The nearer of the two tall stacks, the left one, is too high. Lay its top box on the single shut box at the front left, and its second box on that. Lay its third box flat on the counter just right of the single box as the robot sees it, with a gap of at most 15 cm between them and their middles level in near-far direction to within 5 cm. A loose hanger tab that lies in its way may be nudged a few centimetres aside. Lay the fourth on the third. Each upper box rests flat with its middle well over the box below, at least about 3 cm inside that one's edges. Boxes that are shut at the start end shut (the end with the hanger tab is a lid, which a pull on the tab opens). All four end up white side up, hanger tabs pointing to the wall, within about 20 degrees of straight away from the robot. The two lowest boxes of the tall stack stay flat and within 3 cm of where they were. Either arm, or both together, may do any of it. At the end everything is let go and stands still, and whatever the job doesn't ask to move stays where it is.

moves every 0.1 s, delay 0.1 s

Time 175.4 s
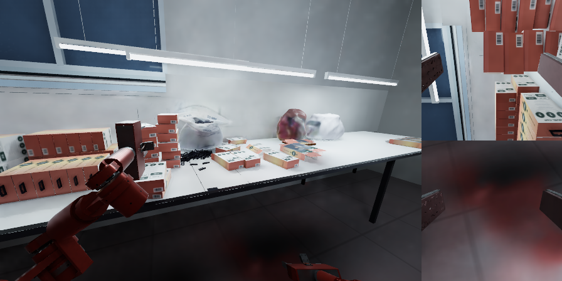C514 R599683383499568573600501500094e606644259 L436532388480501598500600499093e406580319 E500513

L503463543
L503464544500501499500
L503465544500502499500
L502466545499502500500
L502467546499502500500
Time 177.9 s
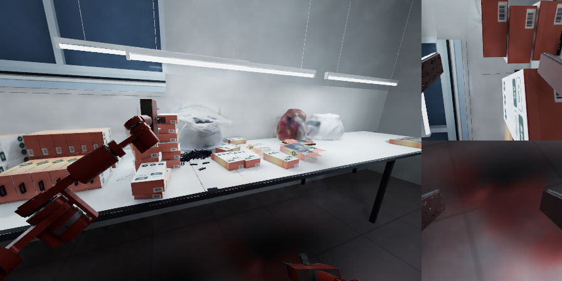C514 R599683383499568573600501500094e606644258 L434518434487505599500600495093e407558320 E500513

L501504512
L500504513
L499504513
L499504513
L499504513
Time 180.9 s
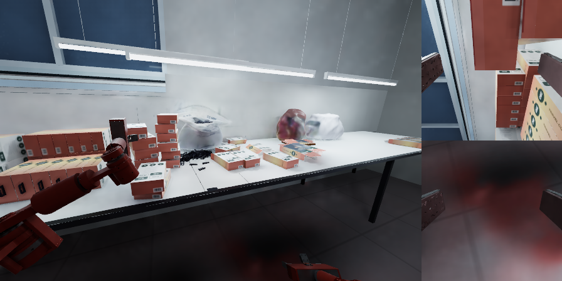C514 R599683383499568573600501500094e606644259 L402534412458500591500600500093e384572318 E500513

hold
hold
hold
L497500506500500500484
L494500511500500500484
L494501512500500500493
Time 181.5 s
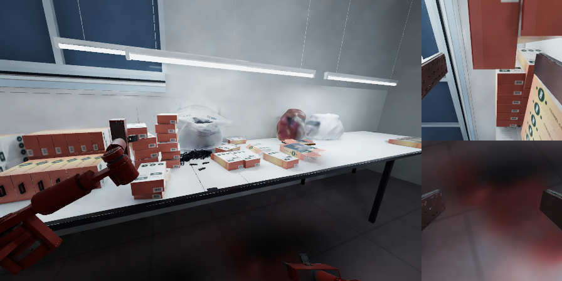C514 R599683383499568573600501500094e606644259 L401534414457500591500600500082e384572318 E500513

L494500512
L495500509
L496500509
L495500511
L494500513
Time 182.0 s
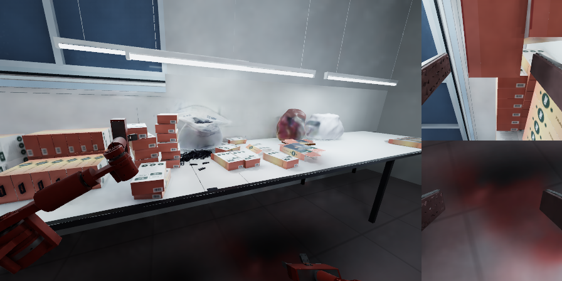C514 R599683383499568573600501500094e606644259 L398534419457500590499600500078e384571318 E500513

L494500513
L496501509
L497501505
L498500505
L499500503500500500466
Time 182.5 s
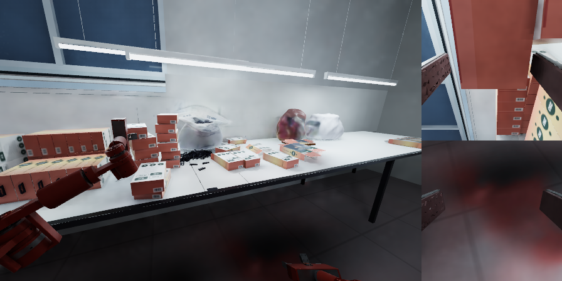C514 R599683383499568573600501500094e606644259 L396535424457500590499600500078e384571318 E500513

L500500501500500500466
L500500500500500500480
L500500500500500500490
L500500500500500500490
L500500500500500500490
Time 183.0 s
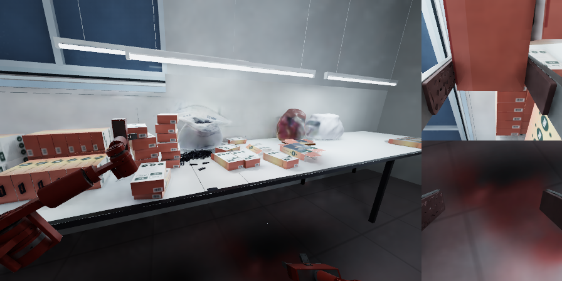C514 R599683383499568573600501500094e606644258 L395535425457500590500600500054e384570318 E500513

L505484486
L510467472
L514463464501502499490
L516467461
L509482477
L502494494
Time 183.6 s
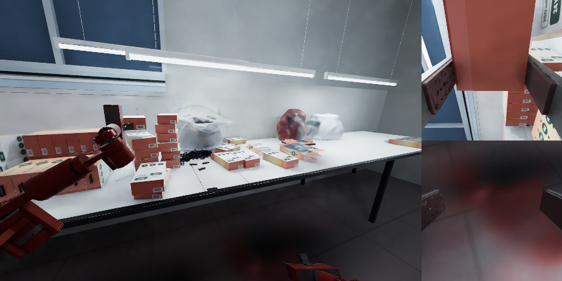C514 R599683383499568573600501500094e606644259 L401521410459500591499600500054e385563318 E500513

hold
hold
hold
hold
L515502493500502501490e506505502
L549509474500506504490e526518506
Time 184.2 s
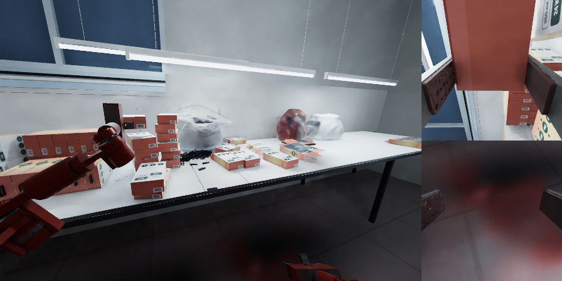C514 R599683383499568573600501500094e606644259 L402521409459500591499600499054e387564318 E500513

L576516452501510505490e547533507
L576522437501511501490e558541504
L553524438499509495490e555538498
L528518458499505494490e538525496
L510509484499502497490e515510498
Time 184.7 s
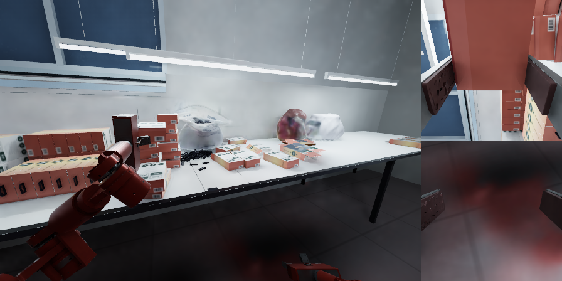C514 R599683383499568573600501500094e606644259 L433529383473499596498600500054e407578320 E500513

L502502497
hold
hold
hold
L500518494500498501490e498514497
L500556478501496501490e496542489
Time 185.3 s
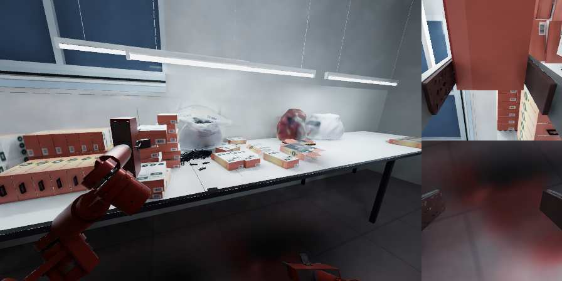C514 R599683383499568573600501500094e606644259 L434531380473500596500600500054e411583318 E500513

L500583463500496500490e494561480
L500570467499497500490e496550480
L500532485e499523490
L500507497
hold
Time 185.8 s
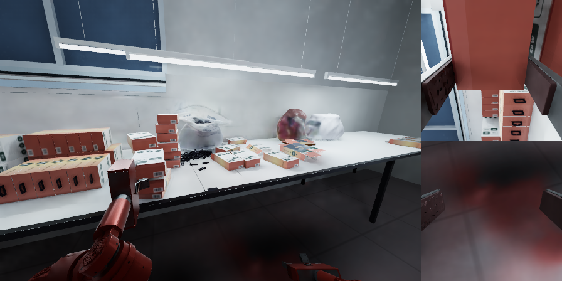C514 R599683383499568573600501500094e606644259 L434558368469500595499600500054e409601312 E500513

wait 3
L501504499
L503508499
L502510500
L500511500
L500508500
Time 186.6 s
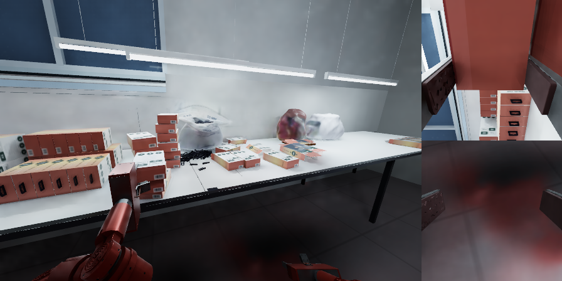C514 R599683383499568573600501500094e606644259 L434561368469500595500600500054e409603311 E500513

L500505500
L500502500500500500514
L500501500500500500514
L500500500500500500507
hold
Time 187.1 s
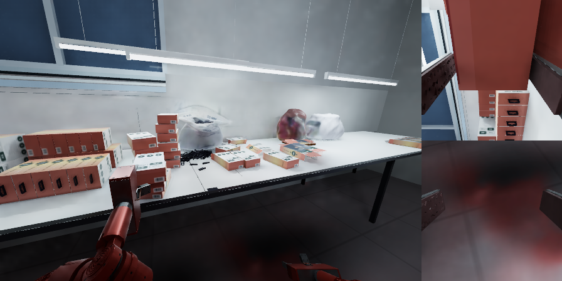C514 R599683383499568573600501500094e606644259 L434563368469500595500600500067e408604310 E500513

hold
hold
L502500494499500500526
L504500488500500500526
L504500487500500500512e512505497
L504500487e512505496
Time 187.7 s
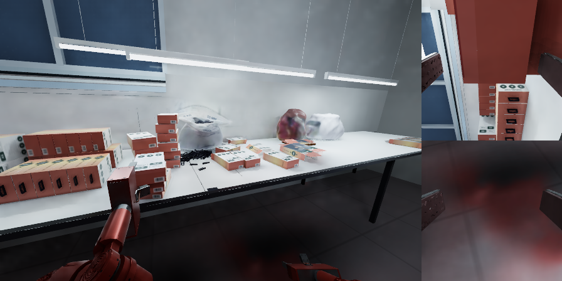C514 R599683383499568573600501500094e606644259 L435562365469499595500600501093e410604310 E500513

L505501486
L505501486
L503500492
L504476494
L507453492499501500500
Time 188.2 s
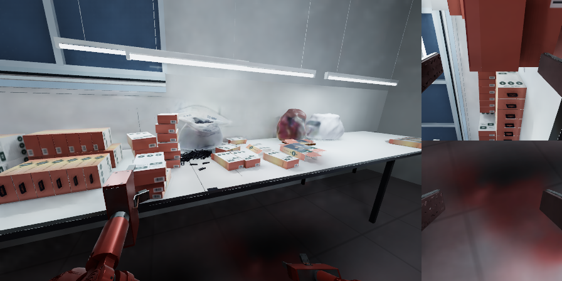C514 R599683383499568573600501500094e606644259 L437561359468500595500600500093e416603310 E500513

L511444501499502499500
L512445512499503499500
L512450524497504499500
L512454532496504499500
L511459538496505499500e493456509
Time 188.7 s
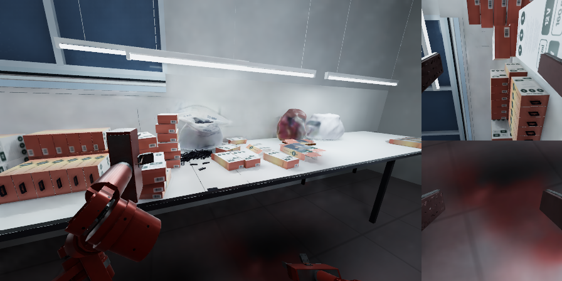C514 R599683383499568573600501500094e606644259 L442535365472505596501600496093e425581316 E500513

L511463542495506499500e487455508
L505479525497503499500
L502494506
hold
hold
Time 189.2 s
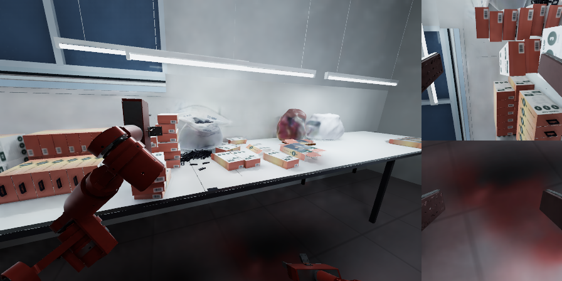C514 R599683383499568573600501500094e606644259 L446523377478509597502600491093e423568319 E500513

hold
L500500503e499499500
L502499514499501502500e496497501
L504498528499502504500e492496502
L504499540498502505500e487494503
L502503549497502504500e485493503
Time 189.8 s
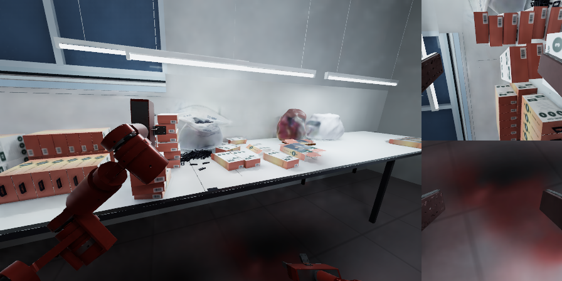C514 R599683383499568573600501500094e606644259 L448523386480510597498599489093e421567319 E500513

L497506555497503503500e482493503
L491510558496504501500e480493502
L485513558496503498500e480492502
L479513554496502496500e482492501
L475512548497502496500e483493501
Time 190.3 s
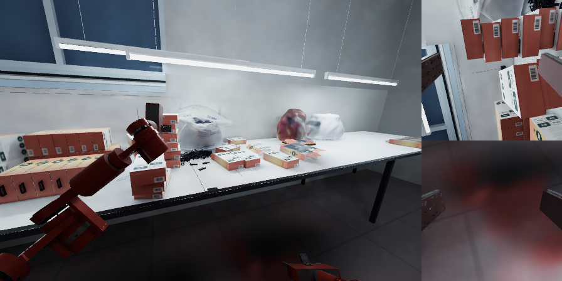C514 R599683383499568573600501500094e606644259 L444527415485516598496598483093e412563320 E500513

L475510539498501495500e485495500
L479508528499500495500e489496500
L487504516500500497500e493498500
L495501506e497500500
hold
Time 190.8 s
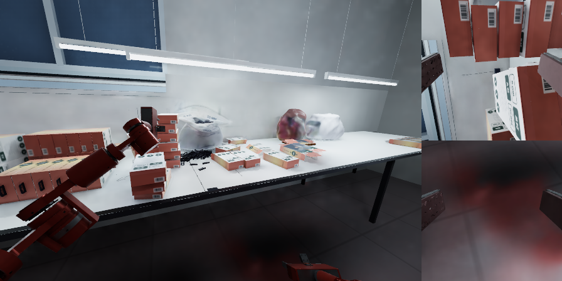C514 R599683383499568573600501500094e606644258 L434532431487520597502598480093e406561321 E500513

hold
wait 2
L500502505
L499504511
L498505513
L499505513
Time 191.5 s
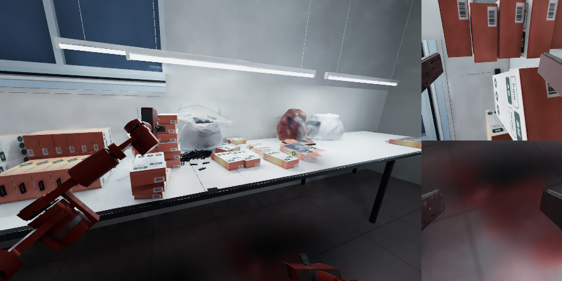C514 R599683383499568573600501500094e606644258 L433532434487520597502598480093e407560321 E500513

L500504512
L500504512
L499504513
L498504513
L499504513
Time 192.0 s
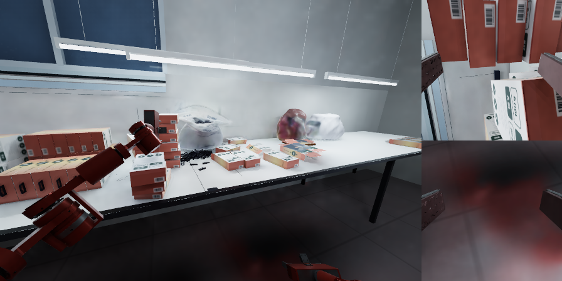C514 R599683383499568573600501500094e606644258 L432535441487520597503598480093e410559320 E500513

L499504513
L500503510
L495501501
L491500494
L487501492
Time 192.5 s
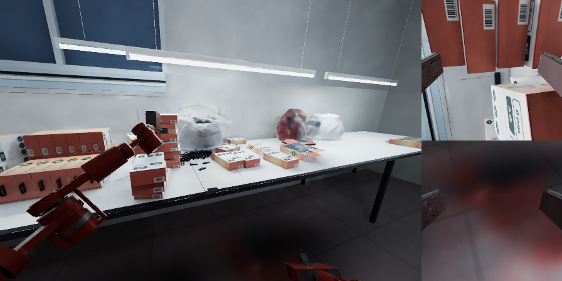C514 R599683383499568573600501500094e606644258 L432536444488519597502598481093e412558320 E500513

L487501492e478504501
L487501492e479503500
L486501493
L486501493
L491501495
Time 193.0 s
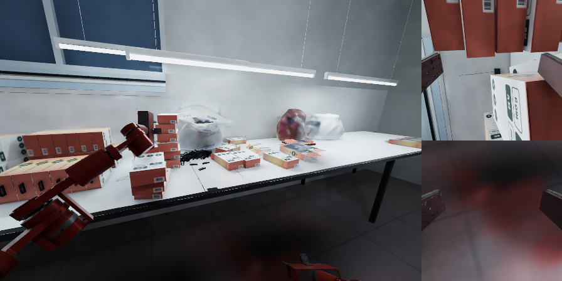C514 R599683383499568573600501500094e606644258 L426536440488519597502598481093e402560320 E500513

L498489481
L503477466
L497476466
L491480472
L488482474
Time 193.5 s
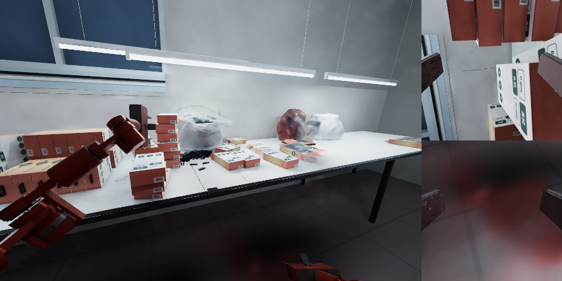C514 R599683383499568573600501500094e606644259 L424528428488520597502598481093e396560320 E500513

L488481474
L493489485
L498497496
hold
hold
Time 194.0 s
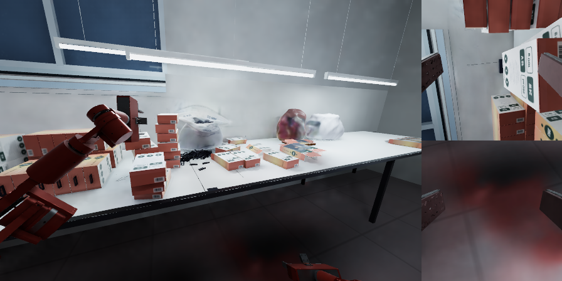C514 R599683383499568573600501500094e606644258 L420522419488519597502598481093e390559319 E500513

L492505502501500500500e492508499
L475519504505500499500e473528495
L457536502510500499500e451550486
L449550494511501500500e438563474
L457555482510503502500e439560463
L471548476507504503500e449547460
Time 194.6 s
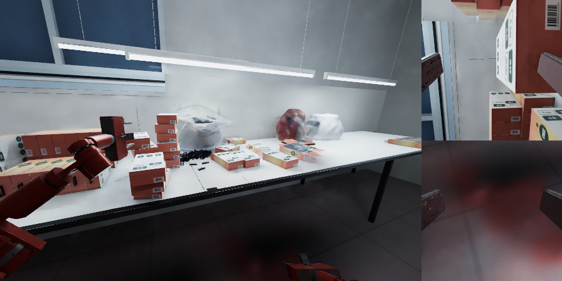C514 R599683383499568573600501500094e606644259 L406535419489507599504600493093e374576314 E500513

L485533481503503503500e468527471
L494514492e487510488
L499503498
hold
hold
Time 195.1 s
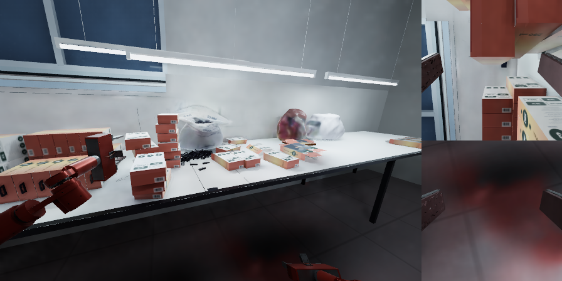C514 R599683383499568573600501500094e606644259 L398549412493501600500600500093e359589302 E500513

hold
L500500506500500500484
L500500512500499500484
L501500514500499500493
L501500514
L501500510
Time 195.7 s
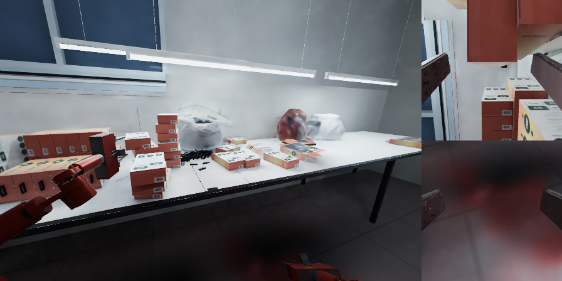C514 R599683383499568573600501500094e606644259 L398549417492501600500600499079e361588304 E500513

L501500510
L501500513
L500500514501499500500
L500500514
L501500510
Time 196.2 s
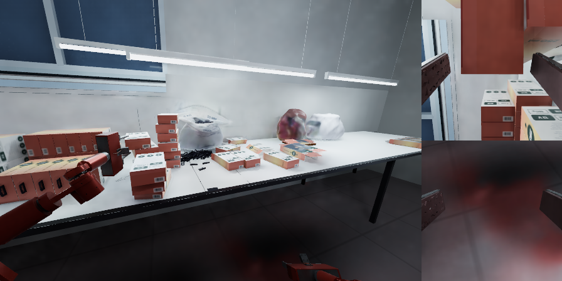C514 R599683383499568573600501500094e606644259 L398549423492500600500600500078e364587306 E500513

L501500506
L500500506
L500500504500500500466
L501500501500500500466
L500500500500500500481
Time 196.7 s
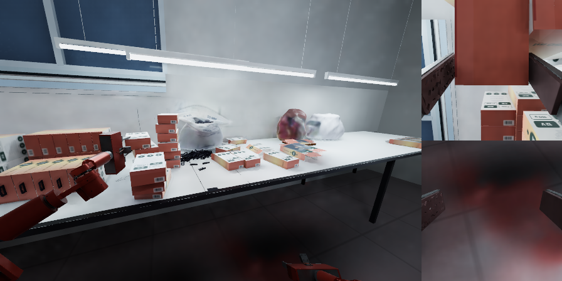C514 R599683383499568573600501500094e606644259 L398549426491500600500600500059e366586307 E500513

L500500500500500500490
L500500500500500500490
L500500500500500500490
L510483487
L520467475
L526462468
L526465466
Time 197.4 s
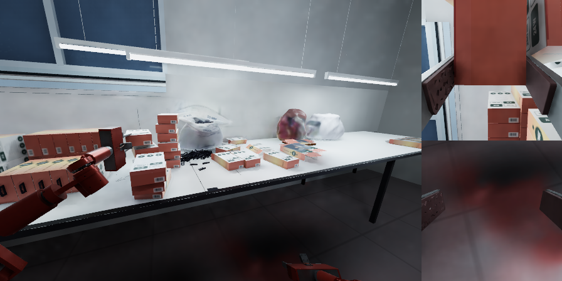C514 R599683383499568573600501500094e606644259 L403541420491501600500600499054e368582309 E500513

L528467465
L528468465500501500490
L530467465
L529467465500502500490
L518480479
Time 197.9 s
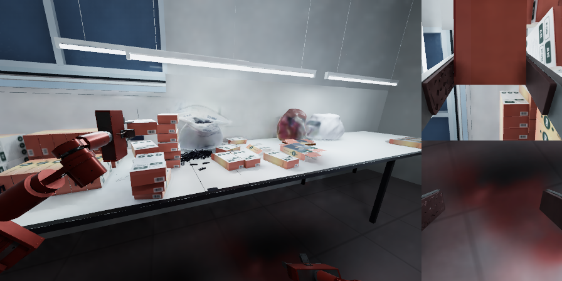C514 R599683383499568573600501500094e606644259 L418525401492501600500600499054e374571314 E500513

L505494494
hold
hold
hold
hold
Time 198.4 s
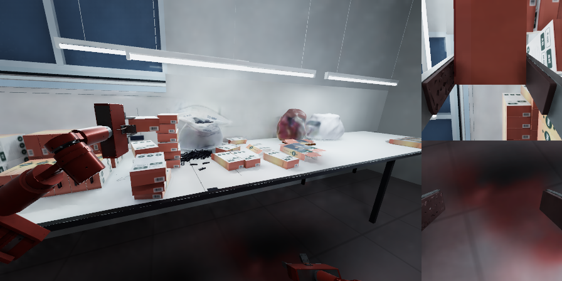C514 R599683383499568573600501500094e606644258 L421522398493501600500600499054e379567316 E500513

L532507495500504500490e514502505
L601526477500514501490e546506513
L649540455500522501490e569509515
L594526467500514500490e545506508
L552515476500508500490e527504503
L525508487500504500490e514502501
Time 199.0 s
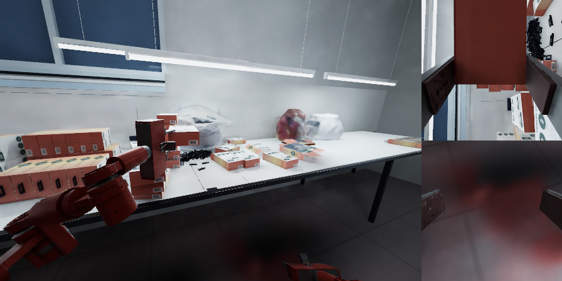C514 R599683383499568573600501500094e606644259 L465532384516500599500600500054e397570320 E500513

L513503494
hold
hold
hold
L499511503500498499490e501507499
L500540510499495499490e503525497
